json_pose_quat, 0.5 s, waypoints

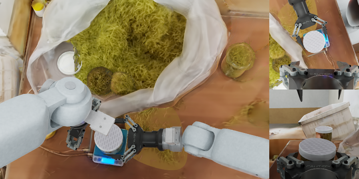R 312 85 105, -3 97 -25, 100 3 0, 101. L 316 124 238, 1 -1 -100, -94 33 -1, 101. Camera 133 -27 1250, 29 3 -96, 10 -100 0
{"right": {"position": [0.312, 0.085, 0.105], "rotation": [0.441, -0.550, -0.568, -0.426], "gripper": 0.101}, "left": {"position": [0.316, 0.124, 0.238], "rotation": [0.003, -0.577, 0.817, -0.006], "gripper": 0.101}}

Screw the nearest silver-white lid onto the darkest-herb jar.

{"right": {"position": [0.313, 0.087, 0.083], "rotation": [0.432, -0.556, -0.575, -0.417], "gripper": 0.061}, "left": {"position": [0.313, 0.099, 0.211], "rotation": [0.000, -0.571, 0.821, -0.004]}}
